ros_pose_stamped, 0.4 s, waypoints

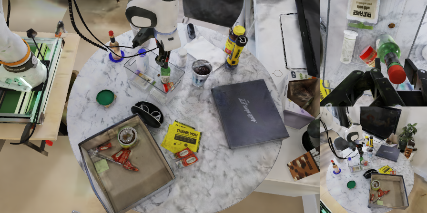R 611 40 165, 0 1 -100, 43 90 0, 42. Camera 602 -595 974, -1 45 -89, 100 2 0
pose: {position: {x: 0.6105, y: 0.0396, z: 0.1646}, orientation: {x: -0.222, y: -0.975, z: -0.002, w: 0.001}}
gripper: {position: 0.0418}

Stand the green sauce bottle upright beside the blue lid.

pose: {position: {x: 0.6140, y: 0.0392, z: 0.1673}, orientation: {x: -0.223, y: -0.975, z: -0.002, w: 0.000}}
gripper: {position: 0.0000}
